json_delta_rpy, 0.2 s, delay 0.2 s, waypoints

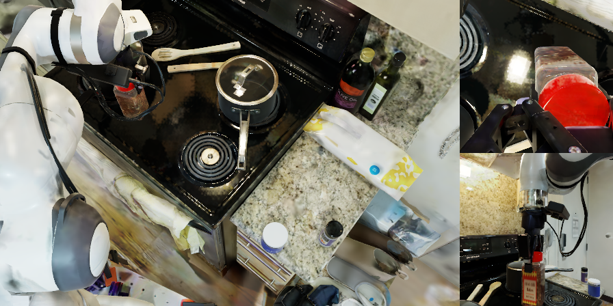R 510 217 200, -1 2 -100, -11 99 2, 58. Camera 77 -267 1003, 40 19 -89, 40 -92 -1

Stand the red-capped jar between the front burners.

{"arm": {"position": {"x": -2.5, "y": 39.6, "z": -33.4}, "rotation": {"roll": -1.3, "pitch": -1.1, "yaw": 1.4}, "grip": 0.21}}
